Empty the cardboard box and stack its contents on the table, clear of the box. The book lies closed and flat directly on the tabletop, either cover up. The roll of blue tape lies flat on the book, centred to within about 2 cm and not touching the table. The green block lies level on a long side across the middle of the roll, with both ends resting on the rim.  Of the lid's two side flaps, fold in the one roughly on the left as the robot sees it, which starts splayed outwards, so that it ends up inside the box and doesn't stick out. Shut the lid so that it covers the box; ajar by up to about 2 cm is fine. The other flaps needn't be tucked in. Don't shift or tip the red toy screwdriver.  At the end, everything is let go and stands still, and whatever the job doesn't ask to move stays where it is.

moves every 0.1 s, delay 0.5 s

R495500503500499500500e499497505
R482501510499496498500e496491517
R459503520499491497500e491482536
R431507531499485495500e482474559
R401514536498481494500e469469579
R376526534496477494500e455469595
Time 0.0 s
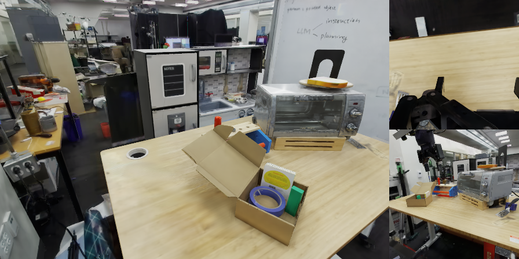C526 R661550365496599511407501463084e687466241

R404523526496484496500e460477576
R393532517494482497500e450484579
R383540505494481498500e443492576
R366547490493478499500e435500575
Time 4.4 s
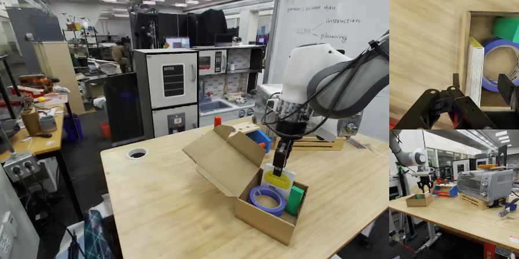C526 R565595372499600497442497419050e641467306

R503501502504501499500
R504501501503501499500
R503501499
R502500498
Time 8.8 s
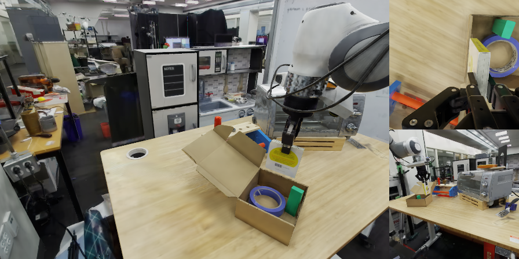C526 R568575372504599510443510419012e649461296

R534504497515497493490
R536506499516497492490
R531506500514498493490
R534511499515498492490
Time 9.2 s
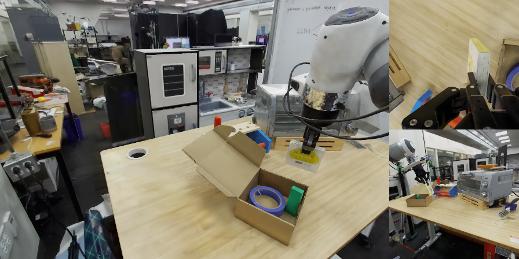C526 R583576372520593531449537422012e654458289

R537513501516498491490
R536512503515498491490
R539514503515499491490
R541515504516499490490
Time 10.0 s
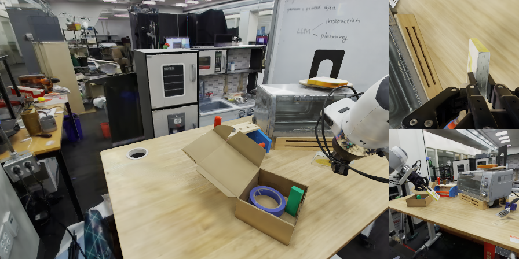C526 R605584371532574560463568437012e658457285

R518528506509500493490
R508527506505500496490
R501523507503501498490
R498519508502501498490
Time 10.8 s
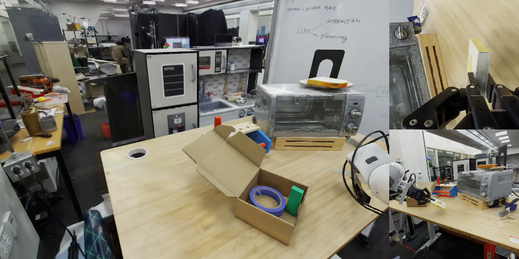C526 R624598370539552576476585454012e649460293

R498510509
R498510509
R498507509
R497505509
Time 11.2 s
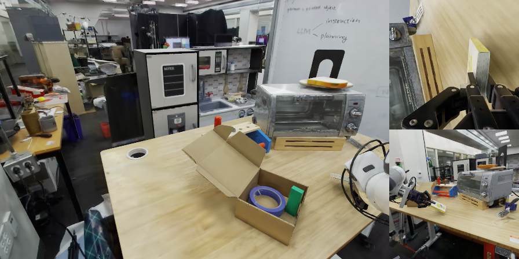C526 R624603370540552576476585454012e646462297

R497502510
R497501509
R498501509
R498501508
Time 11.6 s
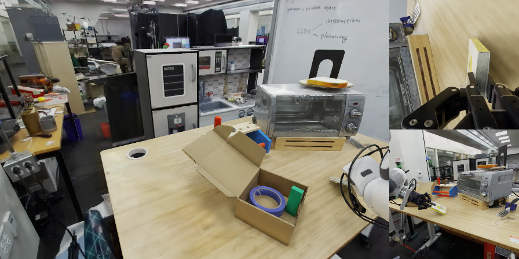C526 R624606370540552576476586454012e643464300

R498501507
R499501505
R499501502
hold
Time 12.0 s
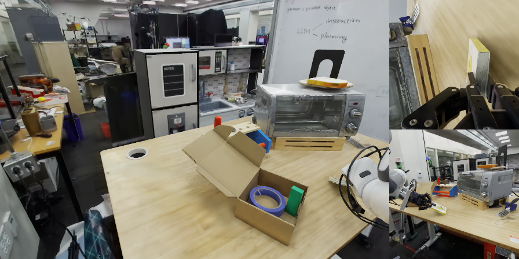C526 R624606371540551576476586454012e643464301

hold
hold
hold
R500500499500499500534
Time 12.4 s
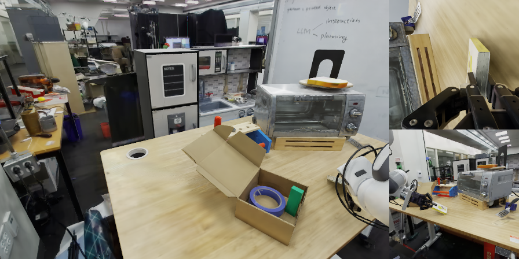C526 R623607373541550576477586456012e642465302

R500500499500499500534
R501500499500500500533
R501500499500500500524
R501500499500500500516
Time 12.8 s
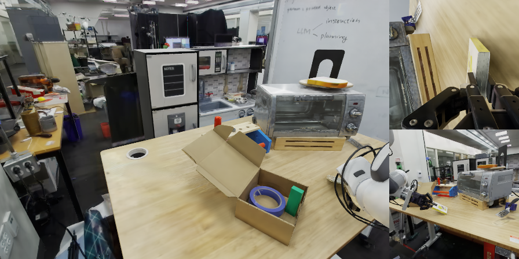C526 R623607373541550576477587456012e641465303

R501500499500500500508
hold
hold
hold
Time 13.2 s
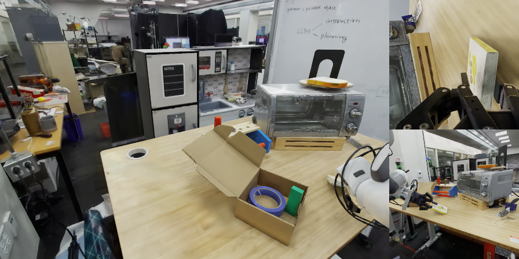C526 R623607373541550577477587456034e641465303

hold
hold
hold
hold
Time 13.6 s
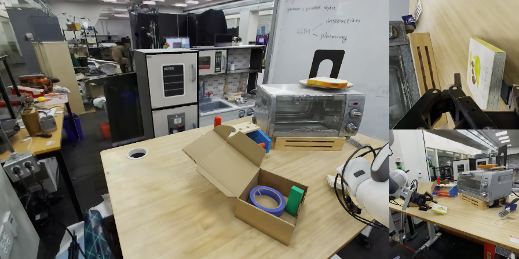C526 R623607373541550577477587456046e641465303

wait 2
R498502495
R495506489
R489504478
R484502469
R484482467
R486462468
R486448475499501500500
R486439480497499499500
R481447485490495501500
R475460486483492502500
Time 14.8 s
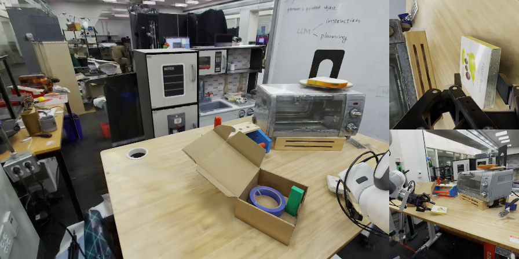C526 R620608367539551577477586455046e641465301

R470474487477490504500
R467482489475489504500
R466486492474489505500
R463488494474488505500
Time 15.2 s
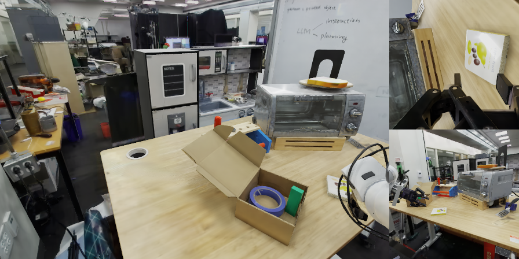C526 R614597361539551577476586455046e646461292

R459489495474488506500
R456489496474488506500
R452491496474487506500
R448492496474487506500
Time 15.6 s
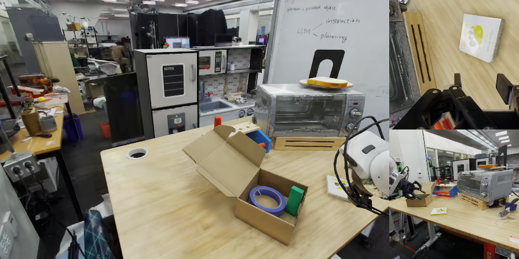C526 R605589357531566569479575437046e657457281

R444495495475487506500
R441499495475487506500
R452503498482489505500
R451506499482490505500
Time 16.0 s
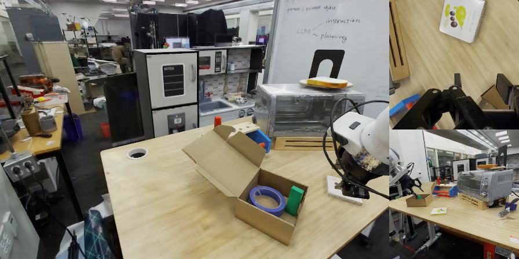C526 R595587355521583552483556419046e661456279

R449508498482490505500
R453506498484491505500
R449507499483490505500
R447508498481490505500
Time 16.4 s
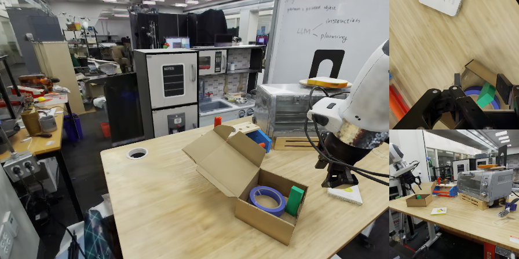C526 R582584353512594533490535407046e660457282

R454507499483491504500
R463519501487493502500
R471530501490495502500
R477533499492496501500
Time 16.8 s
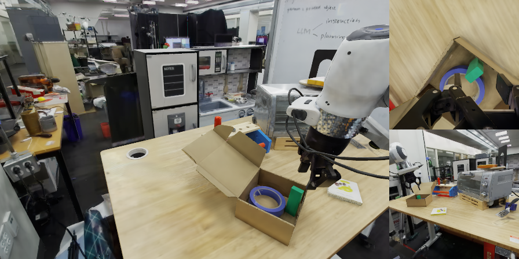C526 R571586351506598519496519402046e654458287

R481533500494497502500
R482529502497498503500
R484525502498498503500
R485520503499498503500
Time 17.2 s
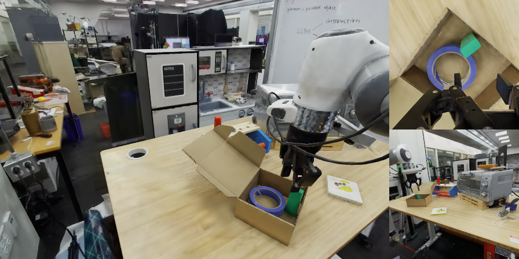C526 R561589350501600506503506400046e647461293

R486516503499498503500
R486513504499498503500
R487511504500498503500
R487511505500498503500
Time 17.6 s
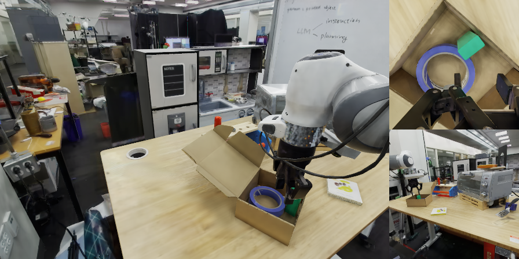C526 R560599350503600501504501400046e641464298

R488511505500498503500
R489511505500498503500
R489508505500498503500
R489505505
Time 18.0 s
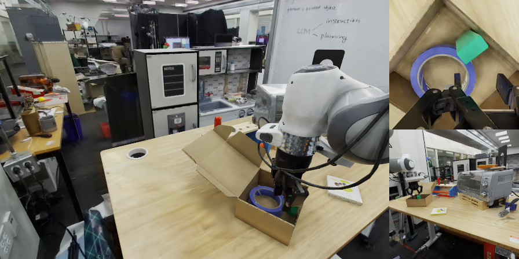C526 R559604349503600500504500400046e638466301

R490502505
R490500505
R490500505
R491501505
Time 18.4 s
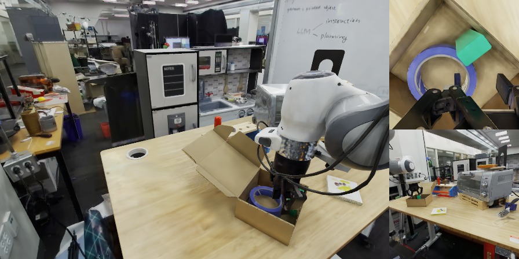C526 R559607349502600500504500400046e636467302

R494501503
R496502501
hold
hold
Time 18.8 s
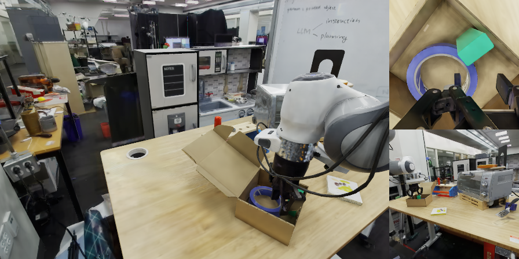C526 R558607349501600500505500400046e636468302

hold
hold
hold
hold
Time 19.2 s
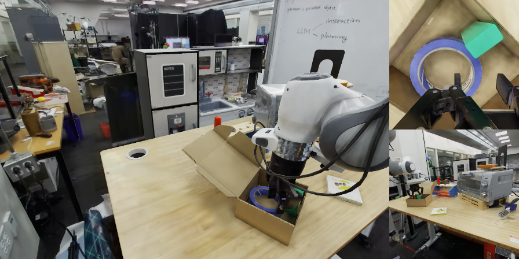C526 R556608351500600500506500400046e635468303

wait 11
R501505500
R501510500
R501514500
R501514500
R501514500
R501514500
R501514500
R501515500
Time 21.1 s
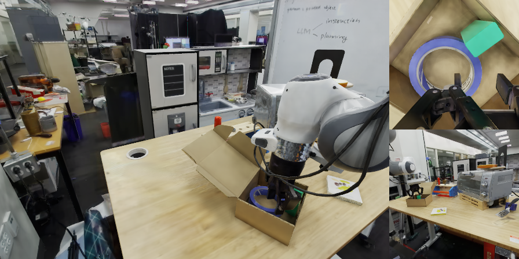C526 R556608350500600500506500400046e634469303

R501516500
R500513500
R500510500
R500507501
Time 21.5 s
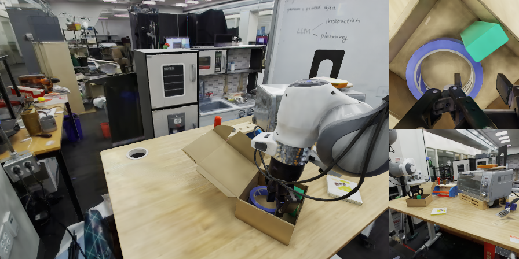C526 R556611350500600500506500400046e633470304

R500505501
R500505501
R500504501
R500504501
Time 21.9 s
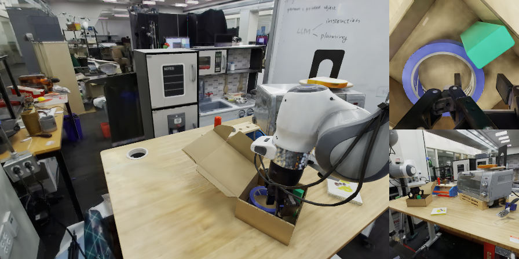C526 R556614350499600499506499400046e632471305

R500502501
hold
hold
hold
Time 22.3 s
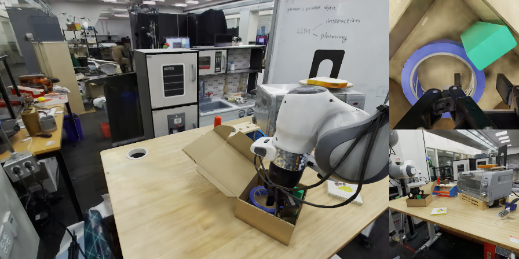C526 R556614350499600499506499400046e632471305

hold
hold
R500499500500501500460
R500499500500501500460
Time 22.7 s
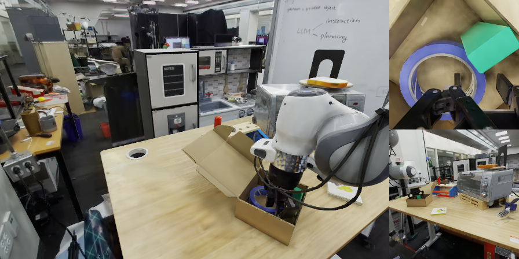C526 R556615350500600500507500400046e631471306

R500499500500501500460
R500499500500501500465
R500499500500500500474
R500499500500500500483
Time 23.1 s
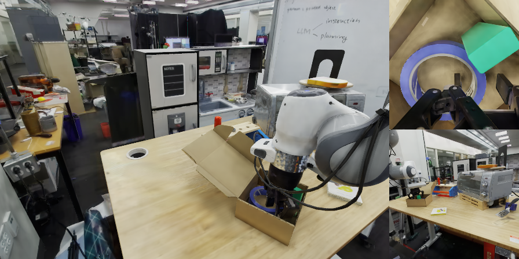C526 R556615350500600500506500400045e631471306

R500499500500500499485
R500499500500500499485
R500499500500500499485
hold
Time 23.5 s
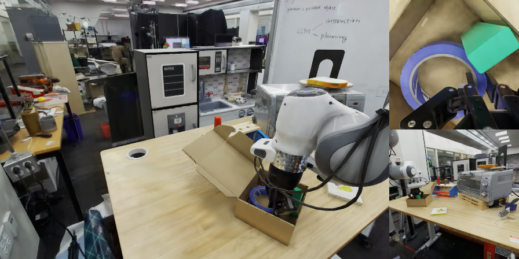C526 R556615350500600500506500400016e631471306

hold
hold
hold
hold
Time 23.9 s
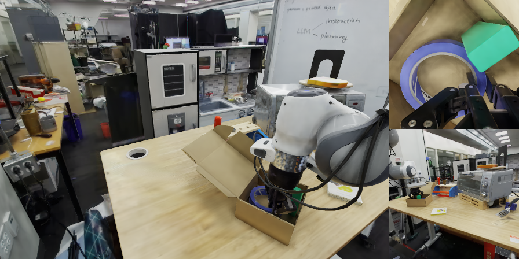C526 R556615350500600500506500400015e631471306

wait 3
R499490498
R498480497
R495463491
R493449485
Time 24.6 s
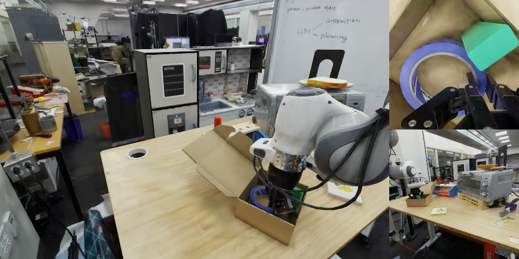C526 R556615350500600500505500400015e631471306

R493436483
R495428484
R509434490499502502490
R521444496498505502490
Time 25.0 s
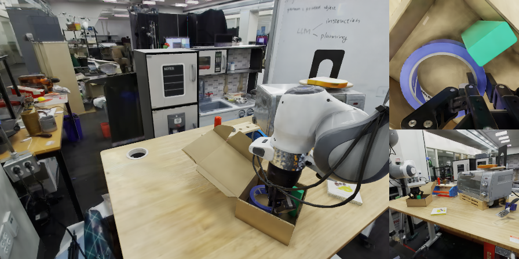C526 R556613350501600500506500400015e632470305

R535466501498508502490
R546485505498509502490
R553498506498510502490
R541502501498508502490
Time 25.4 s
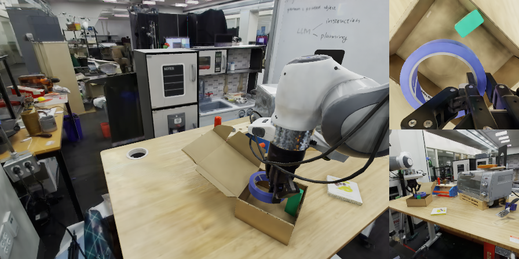C526 R553596348502600502506502400015e638465298

R539502501498508503490
R538501503499508504490
R543500506499510505490
R533500504500508505490
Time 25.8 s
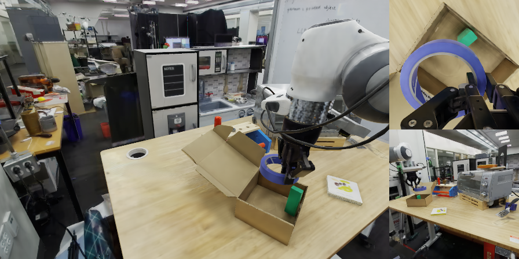C526 R561585351502600502499502400015e647461293

R534501505500508505490
R535503505500508505490
R540506507500509505490
R544509509501510505490
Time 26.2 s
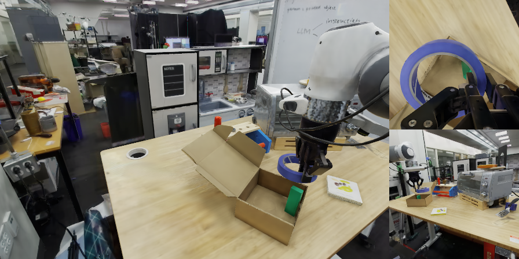C526 R574586353505600500491501400015e652459290

R545512510501510505490
R545513509501510505490
R544516509501509505490
R542519509501508505490
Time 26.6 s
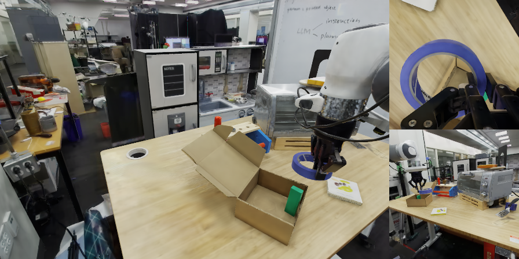C526 R585586356505600500483500401015e657458288

R542521509502508505490
R529515506502505504490
R528517507502505504490
R528520508502505504490
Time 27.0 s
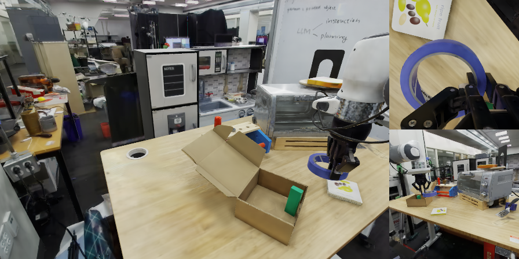C526 R598590360504600499472500404015e661457287

R531523510502505504490
R526521508502504503490
R517523506502501503490
R508523504502500503490
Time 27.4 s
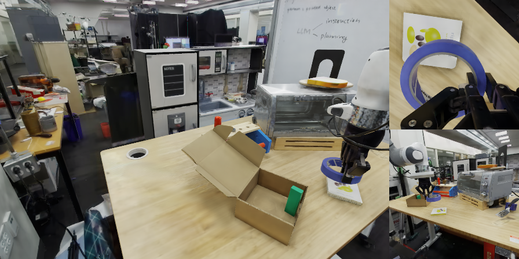C526 R610595363503600498463500407015e662457288

R504524503501499503490
R503523503501499503490
R503520503501499503490
R503517504502499503490
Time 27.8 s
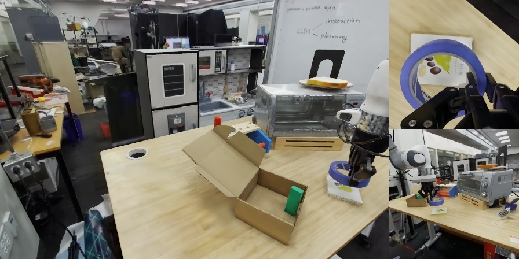C526 R618600365503600499457500410015e662457290

R503514504502499503490
R503513504502499503490
R503513503501499503490
R503512503501499503490
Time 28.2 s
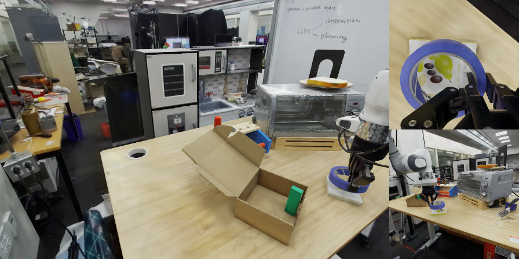C526 R619606365503600499457500410015e659458294

R502509503501499503490
R502506504502499504490
R501504504502499504490
R502503504502499504490
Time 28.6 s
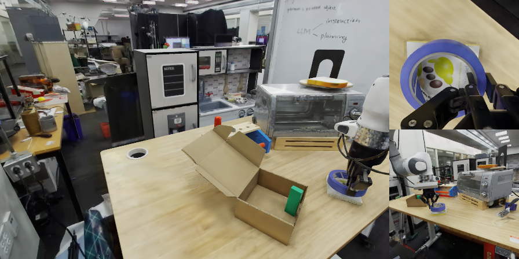C526 R619610365503600499457500410015e657459297

R502502503502499503490
R502502503501499503490
R502502501
R501502500
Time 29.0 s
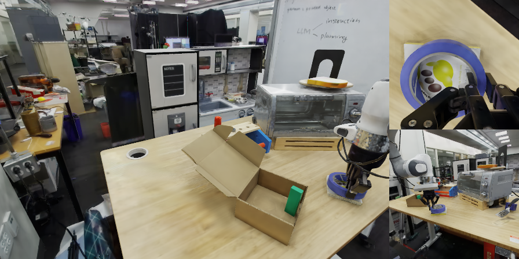C526 R620612365503600499457500410015e656460299

hold
R499500498
R498500499
hold
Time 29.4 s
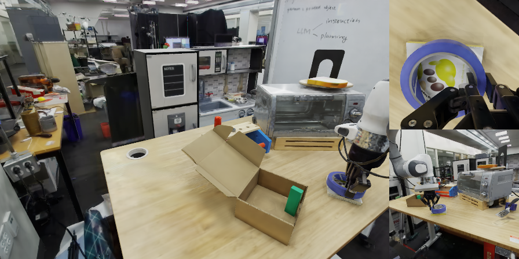C526 R620612366501600499457500410015e656460299

hold
hold
hold
R500499500500500500533
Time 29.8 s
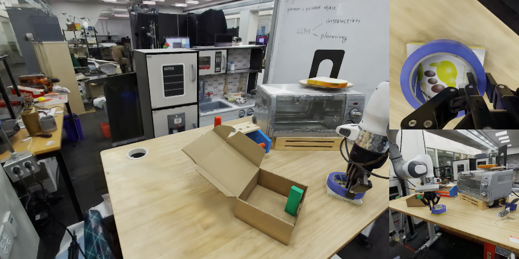C526 R620613366500600500457500410015e656460299

R500499500500500500533
R500499500500500500532
R500499500500500500525
R500499500500500500516
R500499500500500500508
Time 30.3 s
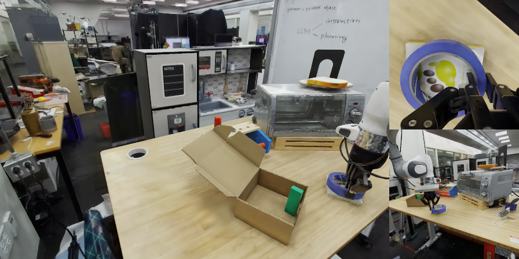C526 R620613366500600500457500410015e656460299

hold
hold
hold
hold
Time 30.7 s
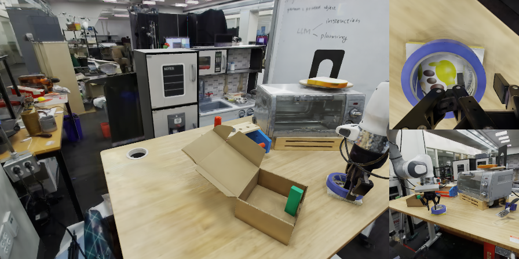C526 R620613366500600500457500410044e656460299

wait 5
R500478500
R500455499
R491441495501503501500
R483435492502505502500
R473447486504509503500
R466462482504512504500
R462475478504514504500
